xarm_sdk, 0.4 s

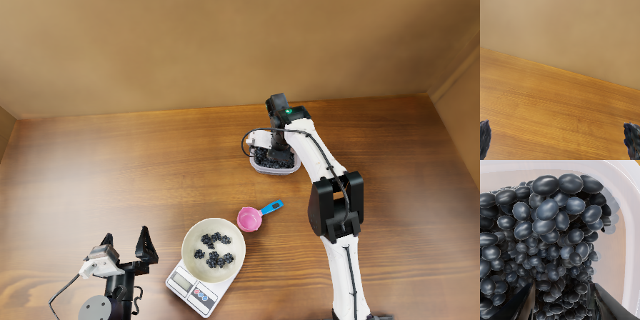R 517 -145 60, 18 2 -98, 96 -23 17, 32. L 246 259 195, 100 3 -8, 5 -97 25, 88. Camera 71 -4 865, 47 -2 -88, -7 -100 -1
right.set_servo_cartesian([517.3, -145.2, 60.0, 170.1, -3.6, 77.4])
right.set_gripper_position(311)
left.set_servo_cartesian([245.5, 258.6, 194.6, 108.3, -74.9, 74.1])
left.set_gripper_position(850)

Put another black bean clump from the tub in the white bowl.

right.set_servo_cartesian([512.2, -146.1, 41.5, 171.5, -2.9, 77.3])
right.set_gripper_position(300)
left.set_servo_cartesian([245.5, 258.6, 194.6, 107.9, -74.9, 74.4])
